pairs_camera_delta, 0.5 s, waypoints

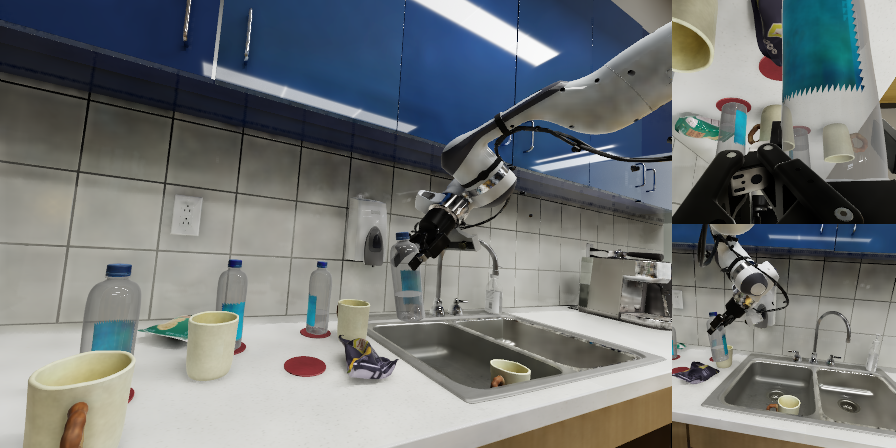R 159 96 641, -68 66 -31, 38 -4 -92, 67. Camera 271, 8 -99 6

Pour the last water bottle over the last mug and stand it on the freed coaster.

position x=-154 y=-6 z=-37 rotation rx=-3.2 ry=-0.6 rz=+8.8 grip=-39
